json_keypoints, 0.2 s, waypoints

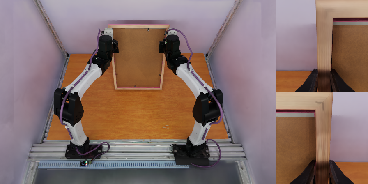R 551 -165 339, 97 0 -25, 0 -100 0, 15. L 549 156 340, 97 0 -24, 0 -100 0, 15. Camera -163 4 967, 51 -1 -86, 0 -100 1
{"right": {"points": [434.6, -164.2, 369.7, 550.7, -147.2, 339.1, 550.6, -181.9, 339.2]}, "left": {"points": [432.8, 156.0, 369.1, 549.3, 138.7, 339.9, 549.2, 173.9, 339.9]}}

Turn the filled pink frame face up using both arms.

{"right": {"points": [442.3, -156.3, 372.1, 561.2, -145.7, 356.6, 561.4, -165.7, 356.7]}, "left": {"points": [437.8, 160.4, 370.2, 557.0, 150.8, 355.6, 556.9, 170.8, 355.8]}}
